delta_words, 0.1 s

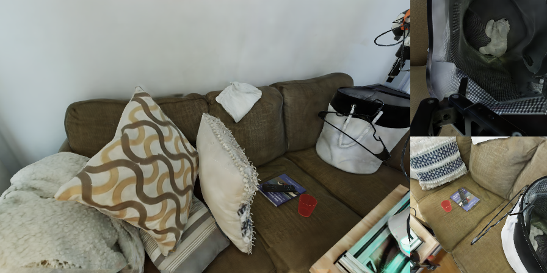R 985 288 1036, 5 99 13, -63 13 -77, 87. Camera 998, 3 56 83, 100 -6 0

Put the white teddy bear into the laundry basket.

R right 2 up 1 away 3 tipaway 0 open 1
